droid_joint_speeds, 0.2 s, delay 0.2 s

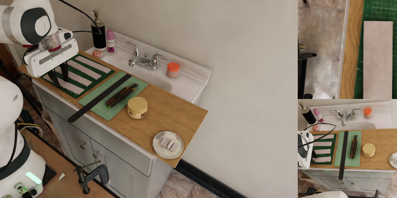R joints 15 -13 15 -167 1 156 -20, 301 154 31, -1 0 -100, 100 7 -1, 29. Camera -36 -420 533, 63 34 -70, 53 -85 7

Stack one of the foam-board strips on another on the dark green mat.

[-0.15, 0.28, 0.03, 0.31, -0.09, -0.01, 0.07, 0.77]
